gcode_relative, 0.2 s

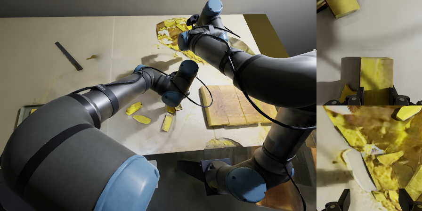R 783 -284 111, 28 -1 -96, 33 -94 11, 70. L 429 -141 43, -1 0 -100, 21 -98 0, 35. Camera 130 20 765, 36 -7 -93, -8 -100 4

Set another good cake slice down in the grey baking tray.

T1 G91 G1 X-39.0 Y17.2 Z0.4 A1.0 B1.4 C-4.4 S70.4
T2 G91 G1 X-1.8 Y39.9 Z0.3 A-0.4 B0.4 C-0.6 S0.3
